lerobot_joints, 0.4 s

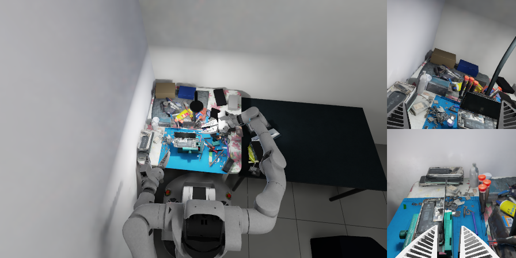R joints -14 -31 -58 -49 30 -4 77, 581 -5 165, -5 85 -53, 99 0 -10, 28. L joints 141 -16 -9 -168 -18 32 -11, 360 249 250, 94 -3 -35, 9 -94 32, 119. Camera -100 38 1399, 48 2 -87, 5 -100 1
{"right_j1.pos": -14.0, "right_j2.pos": -30.5, "right_j3.pos": -57.8, "right_j4.pos": -49.5, "right_j5.pos": 30.0, "right_j6.pos": -3.9, "right_j7.pos": 77.2, "right_grip.pos": 23, "left_j1.pos": 140.9, "left_j2.pos": -16.4, "left_j3.pos": -9.3, "left_j4.pos": -168.4, "left_j5.pos": -17.9, "left_j6.pos": 31.6, "left_j7.pos": -11.0, "left_grip.pos": 99}

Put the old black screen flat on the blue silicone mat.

{"right_j1.pos": -15.3, "right_j2.pos": -30.1, "right_j3.pos": -61.5, "right_j4.pos": -56.3, "right_j5.pos": 32.5, "right_j6.pos": -7.9, "right_j7.pos": 70.4, "right_grip.pos": 20, "left_j1.pos": 140.9, "left_j2.pos": -16.4, "left_j3.pos": -9.3, "left_j4.pos": -168.4, "left_j5.pos": -17.9, "left_j6.pos": 31.6, "left_j7.pos": -11.0, "left_grip.pos": 99}
